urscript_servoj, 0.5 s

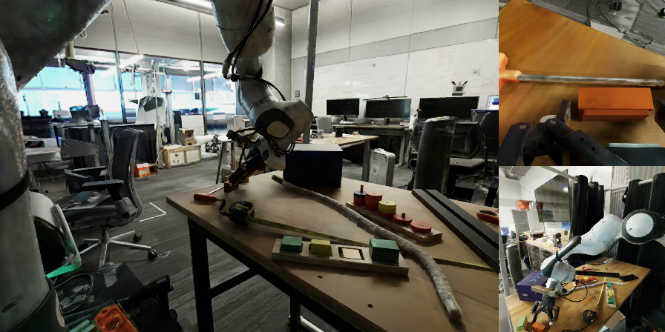R joints 6 42 17 -98 41 126 55, 550 370 17, -31 63 -71, 90 45 0, 78. Camera 62 -300 259, 63 75 -21, 76 -65 -2
servoj([0.1083, 0.7381, 0.3032, -1.7024, 0.7129, 2.1918, 0.9685])
rq_move(8)

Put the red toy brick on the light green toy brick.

servoj([0.1111, 0.7442, 0.2986, -1.6900, 0.7068, 2.1739, 0.9741])
rq_move(181)
